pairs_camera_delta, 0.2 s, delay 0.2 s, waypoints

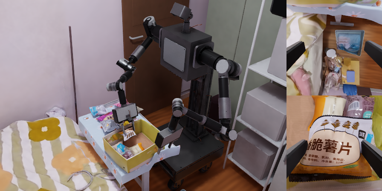R -90 223 1752, 18 96 20, -80 26 -54, 65. L 117 301 1557, -18 75 64, 77 -30 56, 76. Camera 1316, 0 -83 -56

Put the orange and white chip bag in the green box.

R: position x=+2 y=+60 z=+46 rotation rx=+0.5 ry=+0.2 rz=-0.3 grip=-2 | L: position x=-3 y=-1 z=+2 rotation rx=+0.7 ry=-0.1 rz=+0.6 grip=-1
